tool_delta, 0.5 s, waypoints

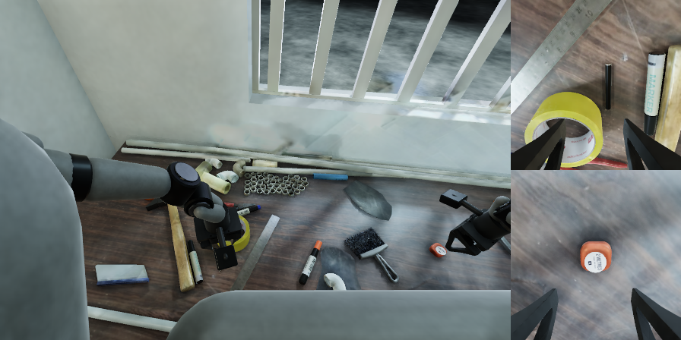R 525 603 325, -9 99 14, 86 0 51, 60. L -88 587 313, 0 100 -2, -96 0 -30, 48. Base. Camera 686, 0 72 70, 100 0 0

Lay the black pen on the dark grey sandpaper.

R500500495500500500501 L487524510498498499501 B500500500
